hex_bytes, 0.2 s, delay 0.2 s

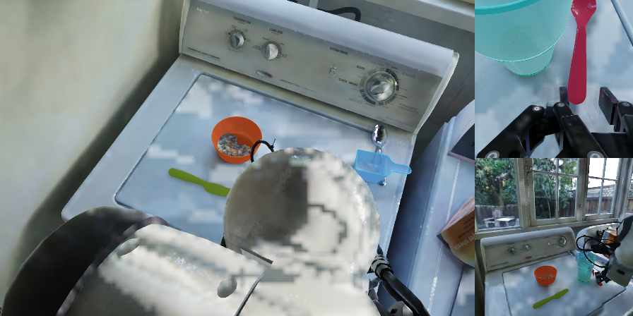R 148 804 315, 37 85 39, 73 0 -69, 38. Camera 839, 3 84 54, 100 -3 0

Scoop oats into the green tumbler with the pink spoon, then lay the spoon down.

7FB8008308008008008FD
